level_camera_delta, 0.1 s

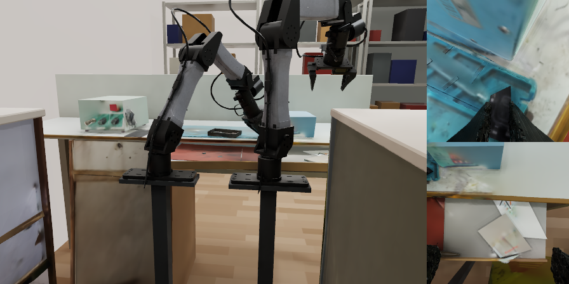R 374 45 1062, 4 88 48, 99 2 -12, 94. L 195 236 1235, 46 87 18, 39 -2 -92, 18. Camera 300, 0 21 98, 100 0 0

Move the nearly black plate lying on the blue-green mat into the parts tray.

R500500500 L504428508514499490496
